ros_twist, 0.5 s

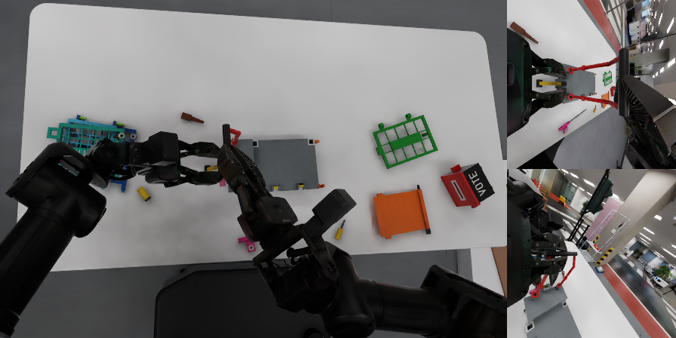R 430 125 228, 85 39 -35, 3 -71 -70, 13. L 431 120 76, 4 -87 -49, -100 -5 0, 27. Camera 300 194 843, 15 -18 -97, -3 -98 18

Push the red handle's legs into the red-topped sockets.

right_twist: {linear: {x: 0.001, y: 0.001, z: -0.026}, angular: {x: 0.00, y: 0.00, z: 0.00}}
right_gripper: {position: 0.000}
left_twist: {linear: {x: 0.000, y: 0.001, z: -0.002}, angular: {x: 0.00, y: 0.00, z: 0.00}}
left_gripper: {position: 0.000}
